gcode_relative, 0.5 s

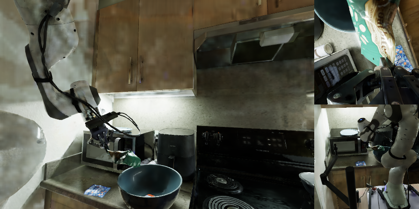R 463 164 238, 35 -20 -92, -85 36 -40, 5. Camera -44 -309 423, 92 37 7, 37 -93 2

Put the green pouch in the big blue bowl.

G91 G1 X23.0 Y-52.7 Z1.5 A-0.4 B1.4 C-6.8 S0.0
